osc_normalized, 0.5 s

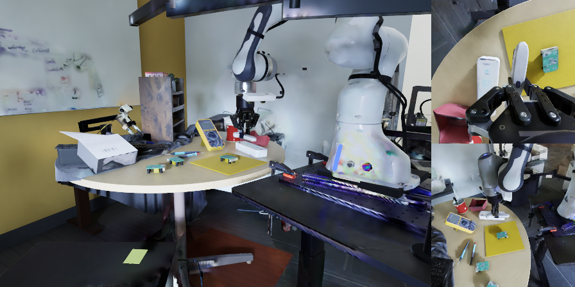R 467 -21 98, 0 0 -100, 15 99 0, 27. Camera -335 761 304, 77 -60 -21, -62 -79 -1

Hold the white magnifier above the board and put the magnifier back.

[-0.186, 0.335, -0.005, -0.002, 0.007, 0.006, 0.99]
